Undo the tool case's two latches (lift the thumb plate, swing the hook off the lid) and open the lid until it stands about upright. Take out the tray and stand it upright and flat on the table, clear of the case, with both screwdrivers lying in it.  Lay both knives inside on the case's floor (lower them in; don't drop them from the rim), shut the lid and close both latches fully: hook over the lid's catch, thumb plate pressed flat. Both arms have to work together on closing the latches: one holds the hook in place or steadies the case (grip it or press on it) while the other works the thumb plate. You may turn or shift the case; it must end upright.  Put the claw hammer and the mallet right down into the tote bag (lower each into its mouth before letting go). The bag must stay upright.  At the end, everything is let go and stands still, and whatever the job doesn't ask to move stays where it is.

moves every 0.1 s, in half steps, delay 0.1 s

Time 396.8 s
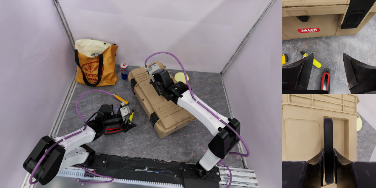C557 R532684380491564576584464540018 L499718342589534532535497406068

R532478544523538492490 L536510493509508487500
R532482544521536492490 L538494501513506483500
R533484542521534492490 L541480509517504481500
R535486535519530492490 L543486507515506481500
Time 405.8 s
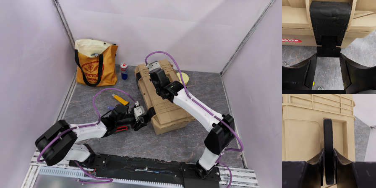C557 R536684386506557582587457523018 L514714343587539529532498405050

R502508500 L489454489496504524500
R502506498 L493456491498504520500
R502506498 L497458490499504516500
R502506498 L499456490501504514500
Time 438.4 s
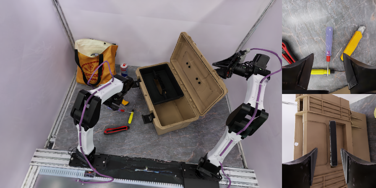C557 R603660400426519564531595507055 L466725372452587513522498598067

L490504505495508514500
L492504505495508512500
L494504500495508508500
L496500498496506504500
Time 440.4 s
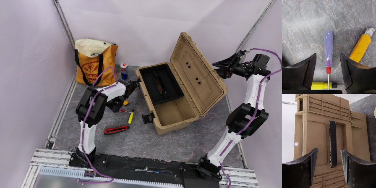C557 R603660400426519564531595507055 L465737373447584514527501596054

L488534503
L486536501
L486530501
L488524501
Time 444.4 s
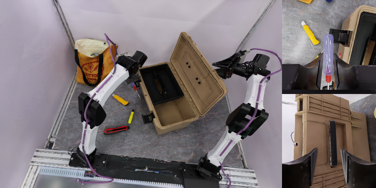C557 R603660400426519564531595507055 L496690394490583555592487537021

L609450538528526474490
L603448540528522478490
L602446542528520480490
L593448539527518482490
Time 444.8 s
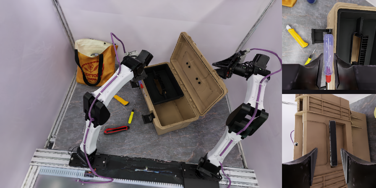C557 R603660400426519564531595507055 L507688398499579561594480527021

L583450536525516484490
L577452532523516488490
L575454532525514490490
L572474528524514494490
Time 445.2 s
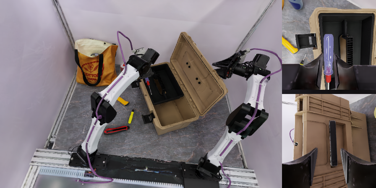C557 R603660400426519564531595507055 L515686403504575566595476521021

L568496525522514496490
L554512522518510497490
L542520525517506493490
L530526524513504493490
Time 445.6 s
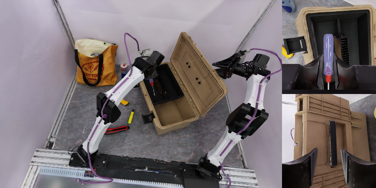C557 R603660400426519564531595507055 L521694405504575566597481515021

L526516522513504491490
L528486526517502485490
L528478528517502485490
L526482526515502485490
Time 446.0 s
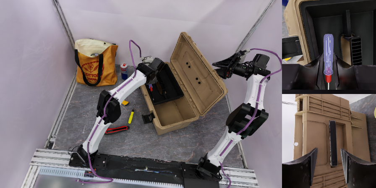C557 R603660400426519564531595507055 L522705405502577564598485515021

L526494522511502489490
L524506518507502491490
L524510520507502491490
L522504518507502491490
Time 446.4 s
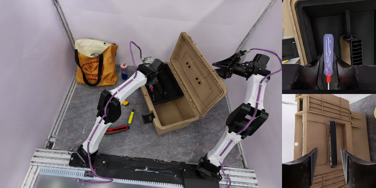C557 R603660400426519564531595507055 L522707406502577564598485515021

L519500515507502491490
L517496511505502492490
L515494511506502494490
L513492509506502494490
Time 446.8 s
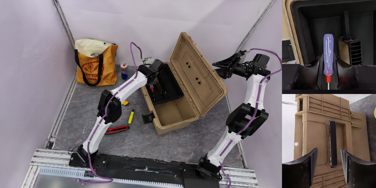C557 R603660400426519564531595507055 L523708407503576565598484515021

L513492509506502494490
L513492509506502494490
L511492507506502494490
L510490505504502494490
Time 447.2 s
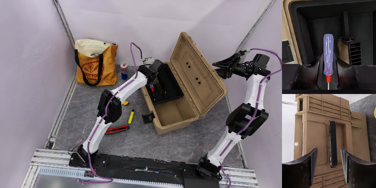C557 R603660400426519564531595507055 L524709407503576565597483515021

L508488503504502496490
L504486502
L504486502
L504486502
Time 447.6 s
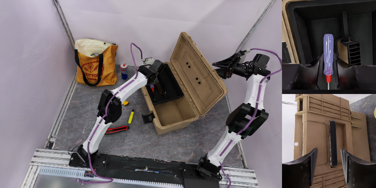C557 R603660400426519564531595507055 L524709408504575566597482514021

L504486500
L502486500
L502488500
L502488500
L502488500
L502488500
L502488500
L502488500
L500488500
L500488502
L500488502
L500490500
L500496498
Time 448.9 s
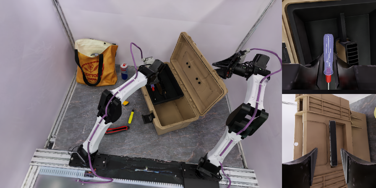C557 R603660400426519564531595507055 L525708408505575566597481513021

hold
hold
hold
hold
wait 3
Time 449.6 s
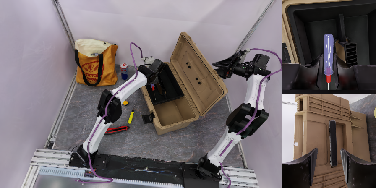C557 R603660400426519564531595507055 L525707408506574567597481513021

L498504498
L498506498
L498506498
L498506498498500500516
L498506498498500500516
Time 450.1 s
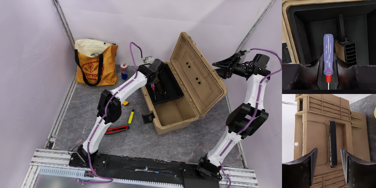C557 R603660400426519564531595507055 L525707408506574567597481513021

L498506498498500500515
L500506498
L500494498500500498500
L502480498502500498500
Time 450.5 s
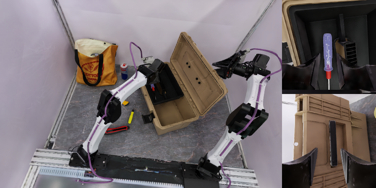C557 R603660400426519564531595507055 L525707408506574567597481513036

L502448496508500493500
L504420494511500491500
L504390494515500487500
L504372494519498486500
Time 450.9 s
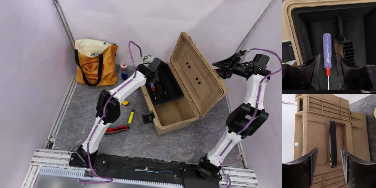C557 R603660400426519564531595507055 L524700407508572569597478513036

L482402475509502493500
L458442453498506504500
L421484420485510515500
L398506402476514522500
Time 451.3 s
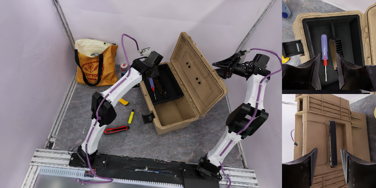C557 R603660400426519564531595507055 L521686404511568572596473511036

L387524389474518522500
L383530389474520520500
L399552396475522518500
L422566406477524516500
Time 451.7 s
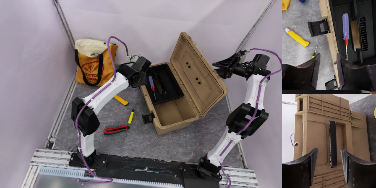C557 R603660400426519564531595507055 L500687383509578562599484506036

L452582424479526516500
L473592438481526514500
L488594453485526513500
L497594458487524511500
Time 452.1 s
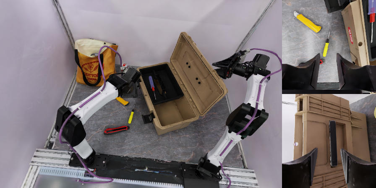C557 R603660400426519564531595507055 L491700369508585551600492497036

L505594459487526511500
L511592461489528511500
L516594455489530509500
L518596450489532509500
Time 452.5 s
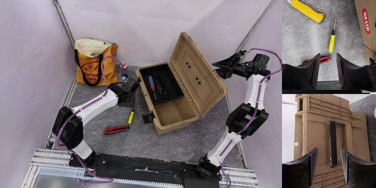C557 R603660400426519564531595507055 L489712362507589545599498488036

L519580458491528507500
L520564468494526502500
L519536486498518500500
L516524497498512500500
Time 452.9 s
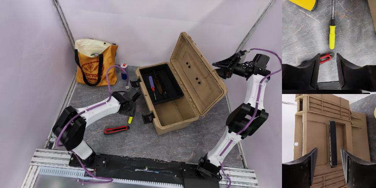C557 R603660400426519564531595507055 L489724354509592539597501476036

L514512501500508500500
L512510501
L510510499
L510512497
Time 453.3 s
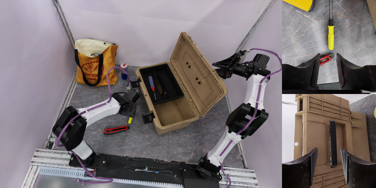C557 R603660400426519564531595507055 L490724355510591539597500474036

L508512497
L504512500
L502512500
L500512500
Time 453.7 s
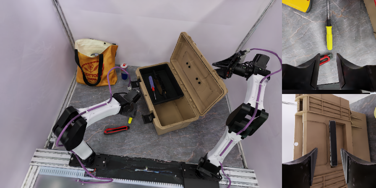C557 R603660400426519564531595507055 L491724355511591539596500472036

L500508500
hold
hold
hold
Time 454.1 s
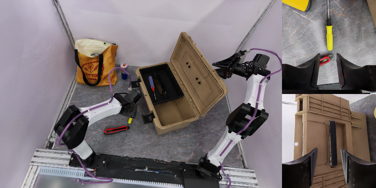C557 R603660400426519564531595507055 L491726354510592538596501472036

hold
L502510504500498498514
L505522508500496498514
L509544511500494500510
L507558513498492500500
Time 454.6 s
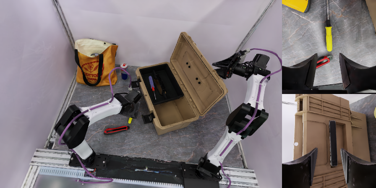C557 R603660400426519564531595507055 L492727355511592538596500472049

L503554510498492500500
L501546508500492498500
L501536510502492498500
L501534512504492498500
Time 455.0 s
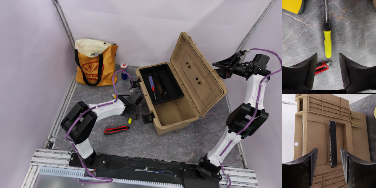C557 R603660400426519564531595507055 L493735356510592537596501473050

L499534510502492498500
L494528506502492498500
L492524507502494500500
L494522506502494500500
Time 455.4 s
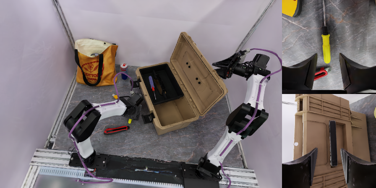C557 R603660400426519564531595507055 L494738357510592538596500473050

L492526507500494500500
L490528505500494500500
L488522503
L490514501
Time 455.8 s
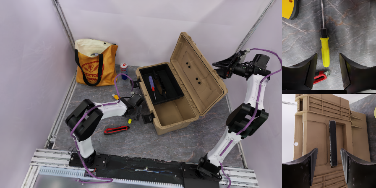C557 R603660400426519564531595507055 L494741358511592538596500473050

L490508503
L490508501
L488508501
L488508499498494502500
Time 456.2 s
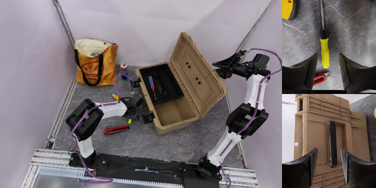C557 R603660400426519564531595507055 L494741358511591539596500473050

L488508499498494502500
L490506501
L492504499
L496502500
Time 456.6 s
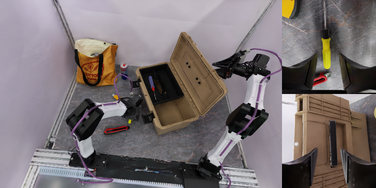C557 R603660400426519564531595507055 L493742358510592538597500475050

hold
hold
hold
L498500500500500502460
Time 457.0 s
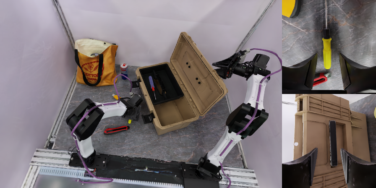C557 R603660400426519564531595507055 L493742358510592538597500476050

L498498502500500502460
L496500500500500500462
L498500500500502500483
L498500500500502500483
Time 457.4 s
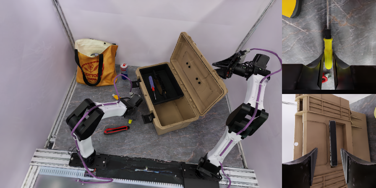C557 R603660400426519564531595507055 L493742358509592538597500476018

L498500500500502500483
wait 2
L498468500
L498438500
L494392498496502500490
L496346502494502500490
L490328499488502499490
